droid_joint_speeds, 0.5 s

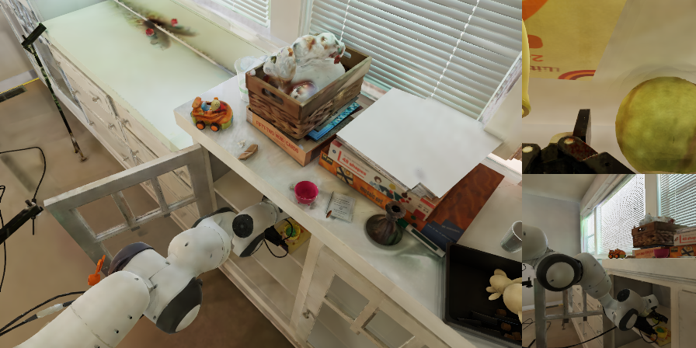R joints -8 86 6 -56 3 198 -10, 887 -76 28, 83 -6 -56, 7 100 0, 82. Camera 204 -373 1081, 54 34 -77, 53 -85 0

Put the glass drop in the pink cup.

[0.00, 0.00, 0.00, 0.00, 0.00, 0.00, -0.01, 0.06]
